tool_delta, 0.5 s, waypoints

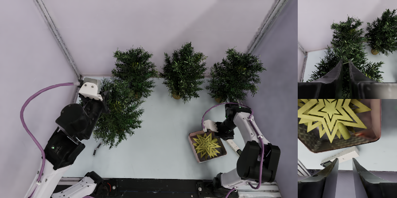R 405 893 334, -13 99 -5, 6 6 100, 30. L -162 503 361, 22 2 98, 98 2 -22, 10. Camera 980, -1 84 55, 100 1 0

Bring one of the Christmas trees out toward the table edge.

R538490493507508465499 L479569525505492503490
